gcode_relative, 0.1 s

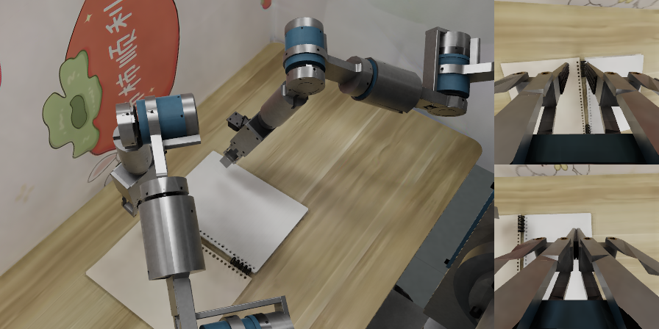R 551 -41 75, 45 0 -89, -1 -100 -1, 0. L 599 135 74, 23 -17 -96, -8 -99 15, 29. Camera 93 473 953, 38 -48 -79, -79 -62 0

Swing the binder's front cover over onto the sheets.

T2 G91 G1 X-2.4 Y31.5 Z-4.2 A-0.9 B-0.9 C1.0 S30.5
